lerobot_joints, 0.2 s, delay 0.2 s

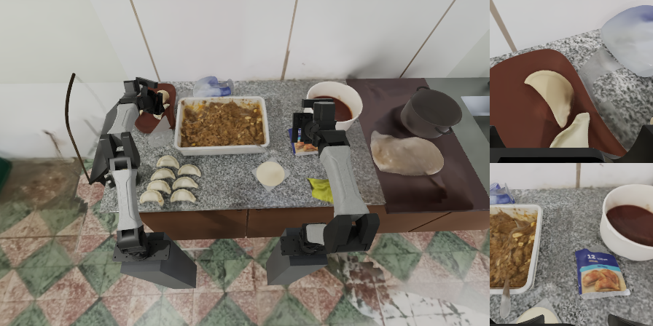R joints 1 72 72 -41 -1 1, 339 -296 234, 75 3 -66, 2 -100 -2, 73. L joints 6 153 137 -27 23 19, 653 321 39, 71 -31 -63, -39 -92 1, 49. Camera -199 -46 992, 49 -3 -87, -4 -100 2
{"right_j1.pos": 0.8, "right_j2.pos": 72.3, "right_j3.pos": 71.8, "right_j4.pos": -40.8, "right_j5.pos": -0.8, "right_j6.pos": 0.8, "right_grip.pos": 99, "left_j1.pos": 5.8, "left_j2.pos": 152.8, "left_j3.pos": 137.0, "left_j4.pos": -27.2, "left_j5.pos": 22.5, "left_j6.pos": 18.8, "left_grip.pos": 66}

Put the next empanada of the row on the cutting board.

{"right_j1.pos": 0.8, "right_j2.pos": 72.3, "right_j3.pos": 71.8, "right_j4.pos": -40.8, "right_j5.pos": -0.8, "right_j6.pos": 0.8, "right_grip.pos": 99, "left_j1.pos": 5.7, "left_j2.pos": 152.3, "left_j3.pos": 136.2, "left_j4.pos": -26.4, "left_j5.pos": 22.3, "left_j6.pos": 18.9, "left_grip.pos": 82}
